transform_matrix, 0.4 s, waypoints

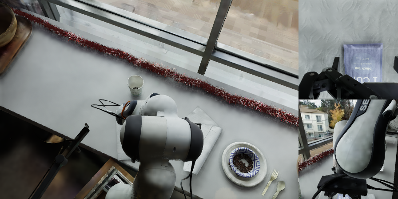R 312 283 17, -18 18 -97, 72 69 0, 88. Camera -19 -36 1270, 36 27 -89, 63 -78 1
matrix: -0.667 0.723 -0.178 0.312 0.699 0.691 0.185 0.283 0.257 -0.001 -0.966 0.017; gripper: 0.088

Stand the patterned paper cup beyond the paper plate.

matrix: -0.600 0.768 -0.222 0.333 0.719 0.640 0.272 0.288 0.351 0.004 -0.936 0.066
